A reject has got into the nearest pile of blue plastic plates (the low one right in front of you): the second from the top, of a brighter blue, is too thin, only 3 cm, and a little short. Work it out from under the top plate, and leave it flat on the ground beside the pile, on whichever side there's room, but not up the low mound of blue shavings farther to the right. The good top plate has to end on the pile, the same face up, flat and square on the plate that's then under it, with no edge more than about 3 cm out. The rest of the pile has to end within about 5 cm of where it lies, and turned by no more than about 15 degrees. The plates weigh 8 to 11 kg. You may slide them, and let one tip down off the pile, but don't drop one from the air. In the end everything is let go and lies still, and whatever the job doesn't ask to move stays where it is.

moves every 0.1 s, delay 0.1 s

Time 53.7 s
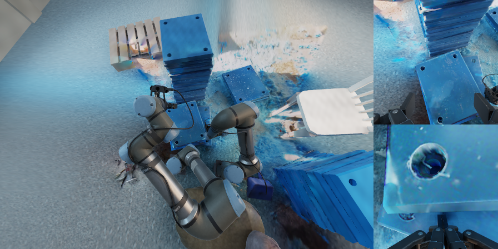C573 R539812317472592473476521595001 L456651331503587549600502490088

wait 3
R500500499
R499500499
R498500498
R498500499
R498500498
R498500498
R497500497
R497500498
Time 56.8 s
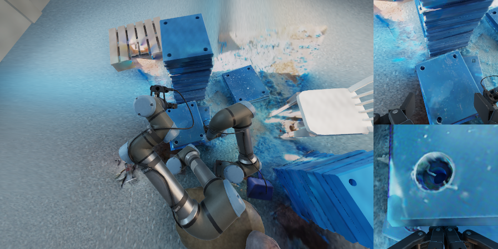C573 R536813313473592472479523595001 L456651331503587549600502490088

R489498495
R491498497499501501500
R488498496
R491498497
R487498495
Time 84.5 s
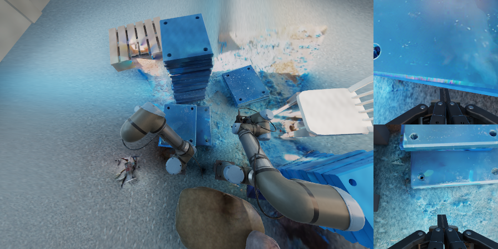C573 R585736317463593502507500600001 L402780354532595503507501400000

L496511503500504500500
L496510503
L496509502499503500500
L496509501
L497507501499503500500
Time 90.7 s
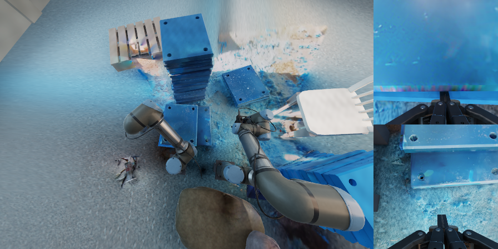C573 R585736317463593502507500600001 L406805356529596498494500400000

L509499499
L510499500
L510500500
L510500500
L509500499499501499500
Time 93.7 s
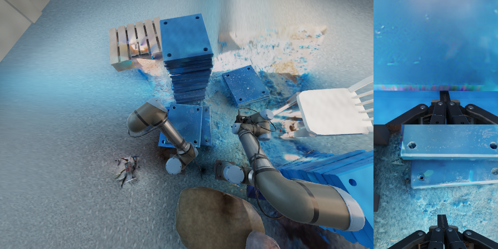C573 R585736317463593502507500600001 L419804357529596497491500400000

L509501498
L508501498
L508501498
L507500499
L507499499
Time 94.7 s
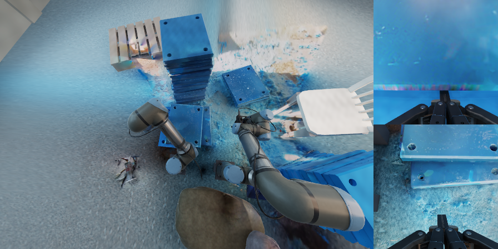C573 R585736317463593502507500600001 L421803357530595497490500400000

L504501499
L500500500
hold
L499500500
hold
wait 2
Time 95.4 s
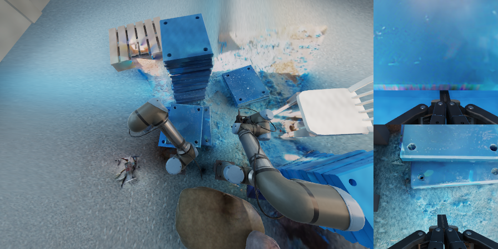C573 R585736317463593502507500600001 L421803357530595497490500401000

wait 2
L501500500
L502500500
L504500500
L506500500
L507501500
L509501500
L510501499
L510501498
L510501498
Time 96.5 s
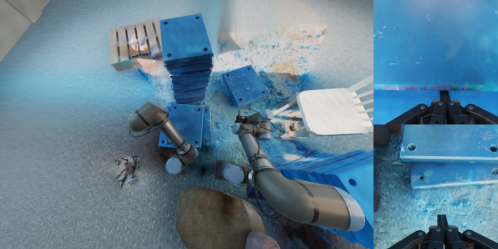C573 R585736317463593502507500600001 L422804358529596497490500400000

L511501499
L511501499
L511501499
L510501498
L510501498500501498500
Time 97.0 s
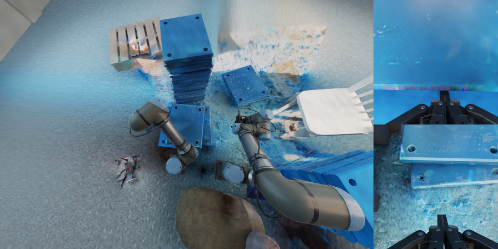C573 R585736317463593502507500600001 L424804358529596497490500400000

L510501498
L510501498
L510501498
L511501498
L511501498
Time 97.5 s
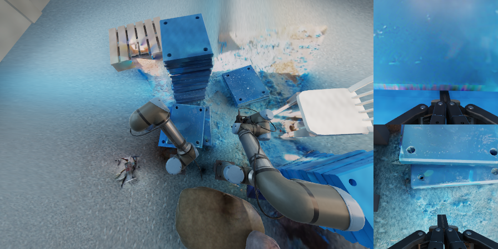C573 R585736317463593502507500600001 L426804358530595498490501401000

L510501498
L510501498
L512501499
L511501499499501498500
L510501499
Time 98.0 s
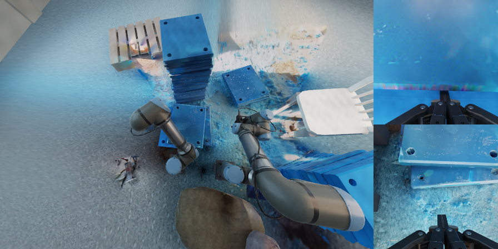C573 R585736317463593502507500600001 L429804358530595497489501401000

L511501498
L511501498
L510501498
L510501498
L510501498
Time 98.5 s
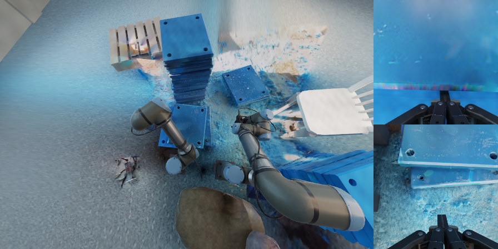C573 R585736317463593502507500600001 L431804358531595497489500401000

L511501498
L511501498
L511501498499501498500
L510501498
L510501498
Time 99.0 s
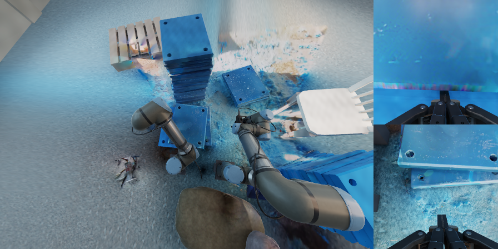C573 R585736317463593502507500600001 L433804358531595497489500401000

L510501499
L510501499
L511501498500501498500
L511501498
L511501497
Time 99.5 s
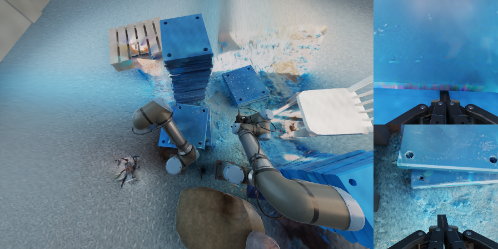C573 R585736317463593502507500600001 L435804358532595497488501401000

L510501497
L510500497499500498500
L511500498
L511500498
L510500499499501498500
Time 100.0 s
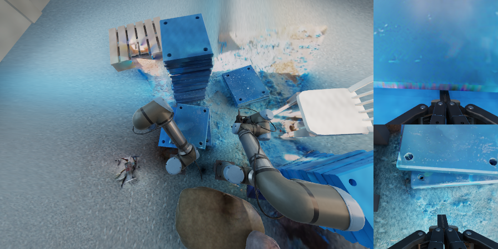C573 R585736317463593502507500600001 L438805358534594496488500401000

L509500499
L510500498
L510500499
L510500498
L510500498
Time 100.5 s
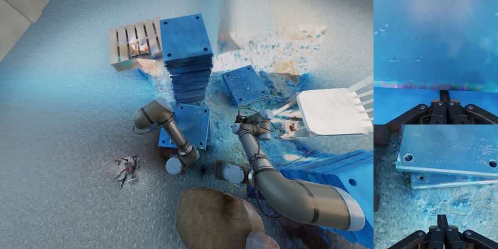C573 R585736317463593502507500600001 L440804358535594496487500401000

L510500498500501498500
L510500499
L510500498
L510500498
L510500498499500498500
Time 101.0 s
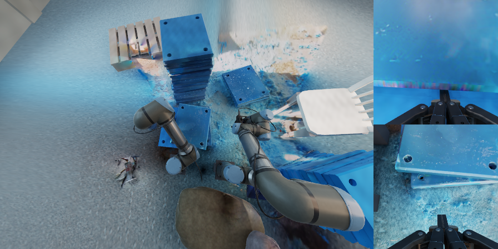C573 R585736317463593502507500600001 L442804358535593496487501401000

L511500498
L510500498
L510500498
L510500498499501498500
L510500498
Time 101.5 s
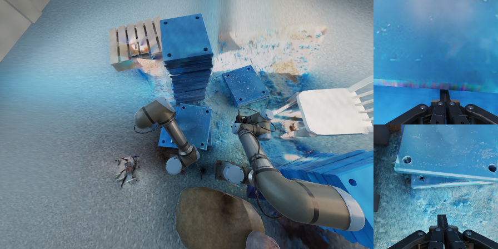C573 R585736317463593502507500600001 L444804358536593496487500401000

L509500498
L508500498
L508501498
L508501498
L509501498
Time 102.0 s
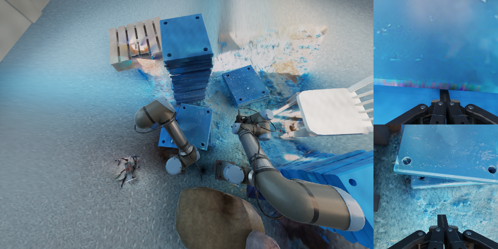C573 R585736317463593502507500600001 L446804358537593495486500401000

L508501497
L508501497
L507501497
L508501497
L508502497499501498500
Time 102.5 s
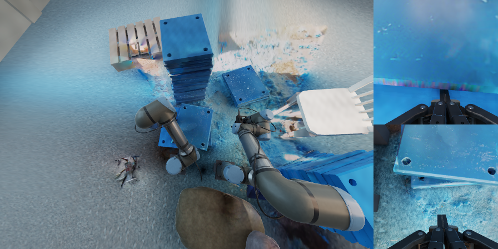C573 R585736317463593502507500600001 L447804359537593495486500401000

L508501497
L508500497
L506498498
L506497498
L505498498
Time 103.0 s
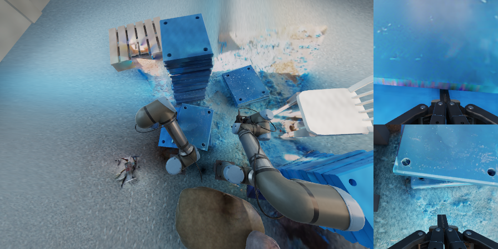C573 R585736317463593502507500600001 L448804358538592495486500401000

L505499498
L505500498
L505501498
L500500500
hold
L499500500
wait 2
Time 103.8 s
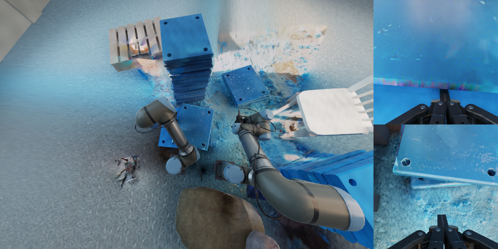C573 R585736317463593502507500600001 L449804358539592494485500401000

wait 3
L501499500
L502499500
L504500500
L506500500
L507500500
L509500499
L509500498
L510500497
L510500497500501499500
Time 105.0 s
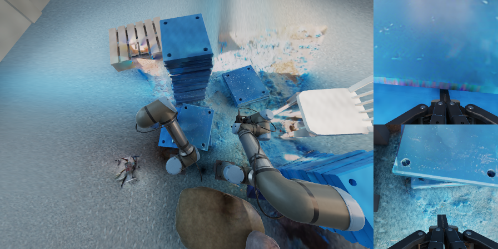C573 R585736317463593502507500600001 L450804359538592495486500401000

L510500497
L510500498
L510500498
L510500498499501498500
L510500497
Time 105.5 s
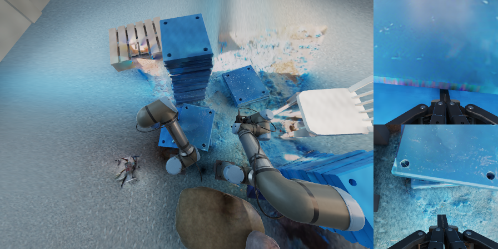C573 R585736317463593502507500600001 L452804359538592495485501401000

L510500497
L510501497
L510501497
L510501497
L510500497499501499500
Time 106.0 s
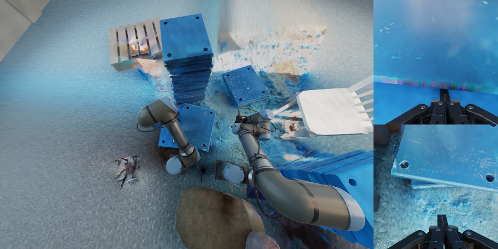C573 R585736317463593502507500600001 L454804359539592494484501401000

L510500497
L509500496
L509500497500501499500
L510500497
L513501497
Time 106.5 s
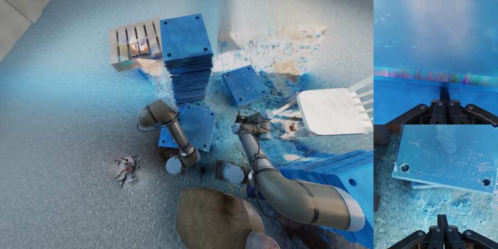C573 R585736317463593502507500600001 L457804359540592494483500401000

L506500500
L507500499500501499500
L507500499
L507501499
L508501499
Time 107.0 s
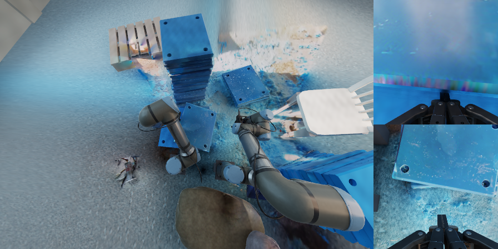C573 R585736317463593502507500600001 L459804358540591494482501402000

L508501499
L509500499499501499500
L509501499
L509501499499502499500
L509501499
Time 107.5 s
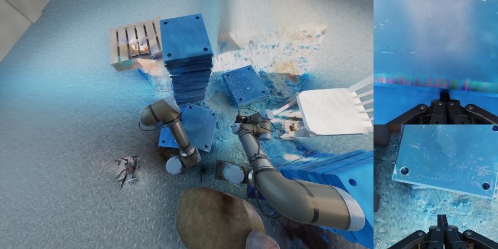C573 R585736317463593502507500600001 L462804358541591492482500402000

L509500499
L510500499500501500500
L510500498
L510500498500502500500
L509500498
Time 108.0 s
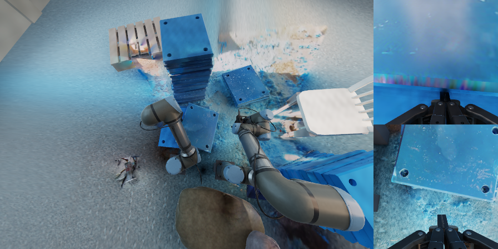C573 R585736317463593502507500600001 L465805358541591492480500402000

L509500499
L509500499500501500500
L509500499
L509501499500502500500
L509501499
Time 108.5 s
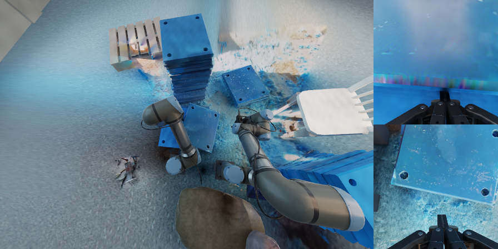C573 R585736317463593502507500600001 L468805358540591491478500402000

L510501498
L509500499500502499500
L510500498
L510500498
L509500499
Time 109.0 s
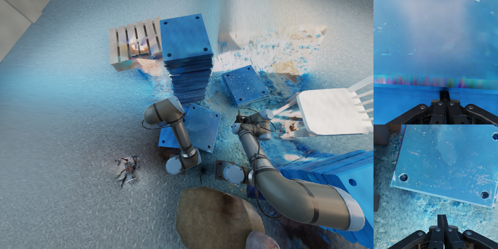C573 R585736317463593502507500600001 L472805358540591491476501403000

L509500499499501500500
L509501499
L510501499500502500500
L509501499
L509500498500502500500
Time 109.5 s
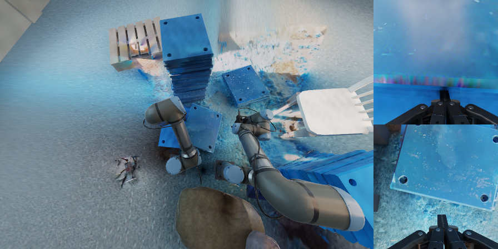C573 R585736317463593502507500600001 L475805358540591490475500403000

L509500498
L510500498
L509500499500501500500
L509500499
L509500499500502501500
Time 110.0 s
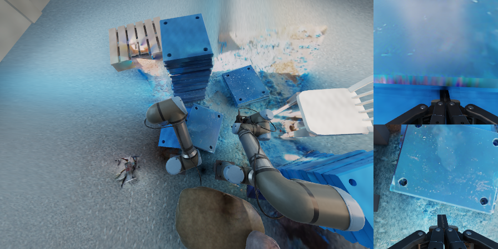C573 R585736317463593502507500600001 L478805358540591489473500404000

L509500498
L510501498
L509500499500501500500
L510500499
L509500499500502500500
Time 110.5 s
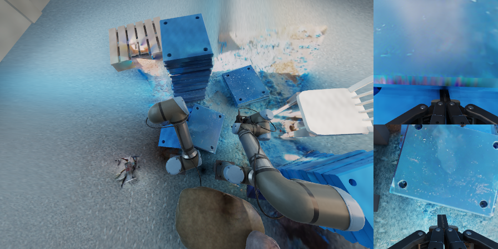C573 R585736317463593502507500600001 L481805358538592488471500404000

L506501499
L506501499
L506501499
L507501498
L507501498500501500500
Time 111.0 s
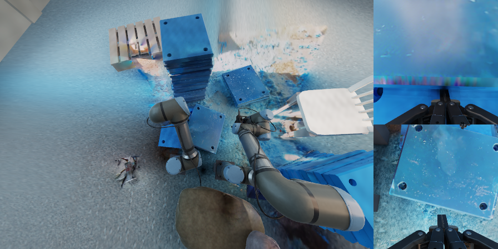C573 R585736317463593502507500600001 L483805358538592488470500405000

L507501498
L507501498
L506502498
L505502498499501500500
L505502498
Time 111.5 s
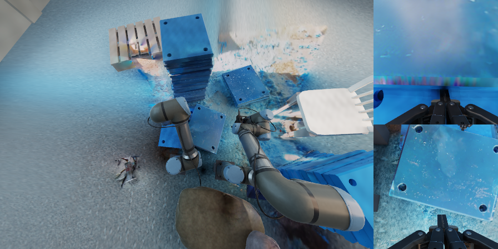C573 R585736317463593502507500600001 L485806358538592488469500405000

L505501498
L505501498
L505501499500501500500
L506500499
L506500499
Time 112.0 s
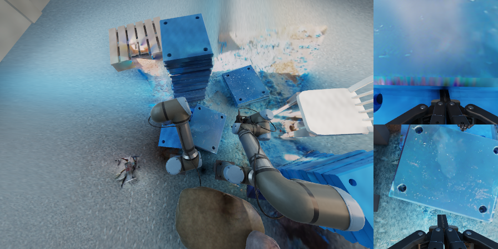C573 R585736317463593502507500600001 L487806358537592487468500405000

L505498498
L506498499500501500500
L503498499
L502499499
L503500500
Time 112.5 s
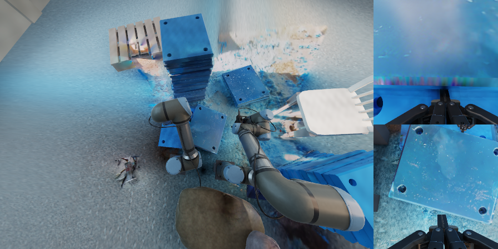C573 R585736317463593502507500600001 L488806358537592487468500405000

L503501499
L500500500
L500500500
hold
hold
hold
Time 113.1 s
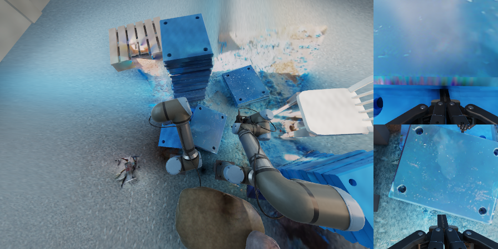C573 R585736317463593502507500600001 L488806358537592487467500405000

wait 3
L502499500
L503499500
L506499500501501501500
L507499500
L508499499501502502500
L508499498
L508499498500502501500
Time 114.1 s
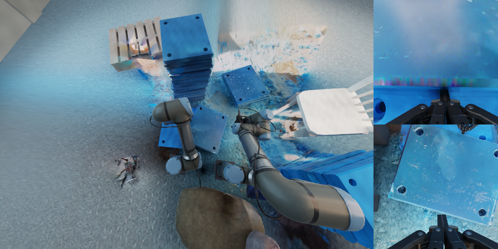C573 R585736317463593502507500600001 L490806358535593488466500406000

L508499498
L508499499500502501500
L508499500
L505500500
L505500499501501501500
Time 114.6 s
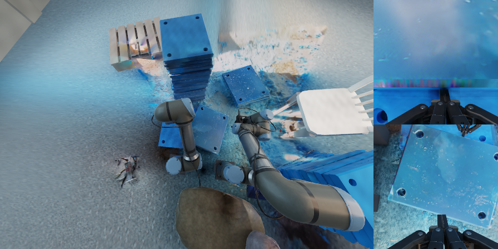C573 R585736317463593502507500600001 L493805358534593487464500407000

L505500499
L505500498
L505500498
L505500498500501501500
L506500498
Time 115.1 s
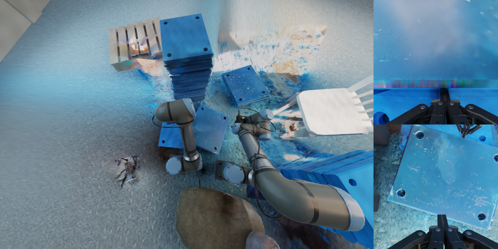C573 R585736317463593502507500600001 L495805358533594488463500407000

L505501498
L504501499
L504501499500501500500
L504501499
L504501498
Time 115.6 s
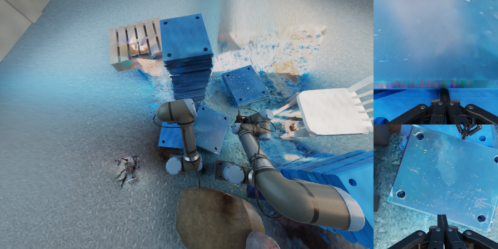C573 R585736317463593502507500600001 L496805358531594488462500407000

L504502498
L504501498500501501500
L505500498
L504498498
L503497499
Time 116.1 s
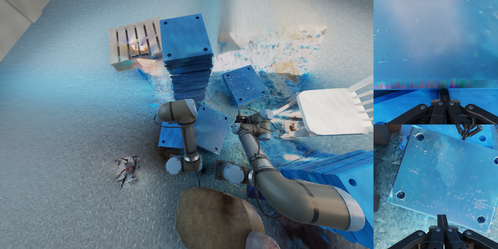C573 R585736317463593502507500600001 L498806358530594487461500408000

L502498499
hold
L502501499
L502501499
L500500500
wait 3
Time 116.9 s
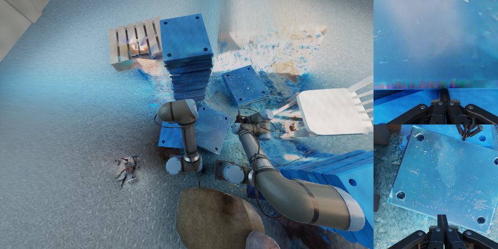C573 R585736317463593502507500600001 L498805358530594487461500408000

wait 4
L495495503
L490490505
L492490511501500501500
L499495514502500503500
L504499517502499504500
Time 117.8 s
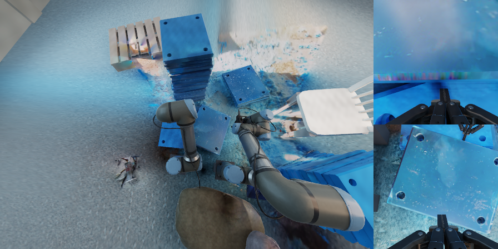C573 R585736317463593502507500600001 L496803360530595488461500408000

L504500512
L504500512501500502500
L506501511501500502500
L508502514501500503500
L507502514501499504500
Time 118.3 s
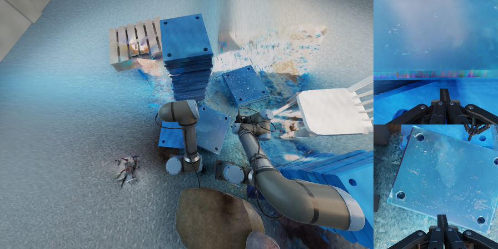C573 R585736317463593502507500600001 L498802366526596490462501408000

L507502515501500504500
L507502515501500503500
L507502515501500503500
L507501514501499503500
L507501514501499504500
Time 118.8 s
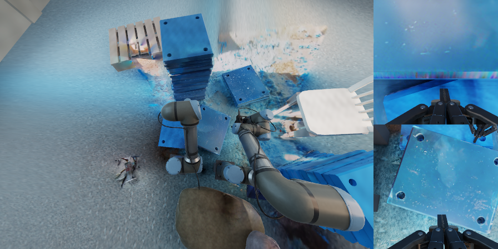C573 R585736317463593502507500600001 L501803373521597492462500407000

L507502514501500503500
L507502515501500503500
L507502514501500503500
L508502515501499504500
L508502514501500504500
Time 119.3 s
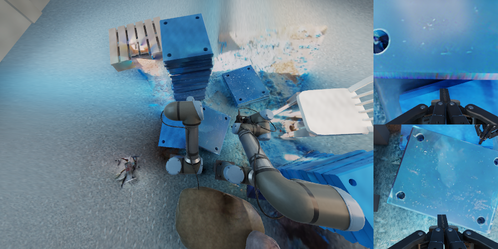C573 R585736317463593502507500600001 L504803380516598494463500407000

L508502515501500503500
L507501514501500503500
L507502514501499503500
L507502514501499504500
L507502515501500503500
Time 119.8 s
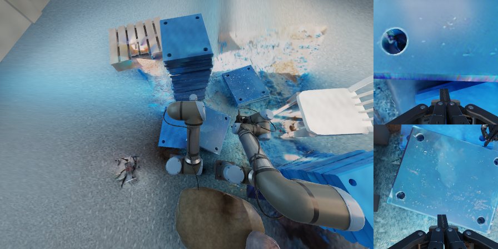C573 R585736317463593502507500600001 L507803386511599496464500407000

L507502514501500503500
L505501509
L505502507501500502500
L504501508501500502500
L505502510
